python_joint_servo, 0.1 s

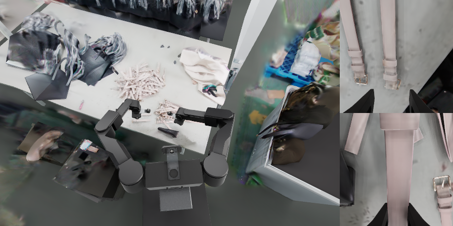R joints -72 26 99 -87 -75 -5 73, 441 -85 77, 0 0 -100, 87 -50 0, 18. L joints 73 -33 -87 59 56 -62 -68, 515 251 100, 0 10 -100, -100 2 1, 35. Camera -139 9 1354, 47 -1 -88, -7 -100 -2
right.servo_j([-1.250, 0.456, 1.730, -1.522, -1.314, -0.091, 1.266])
right.gripper.move(0.018)
left.servo_j([1.272, -0.570, -1.519, 1.026, 0.976, -1.086, -1.186])
left.gripper.move(0.035)

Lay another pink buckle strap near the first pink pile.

right.servo_j([-1.253, 0.471, 1.733, -1.529, -1.310, -0.070, 1.262])
right.gripper.move(0.012)
left.gripper.move(0.036)
